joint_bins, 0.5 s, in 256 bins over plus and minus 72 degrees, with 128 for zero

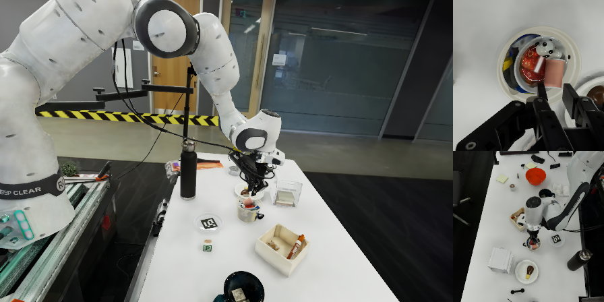R joints 6 49 12 -99 -3 150 -4, 630 220 124, 0 15 -99, -35 93 14, 25. Camera 348 -519 615, 19 90 -38, 98 -16 10

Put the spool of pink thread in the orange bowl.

128 129 128 127 128 129 131 71
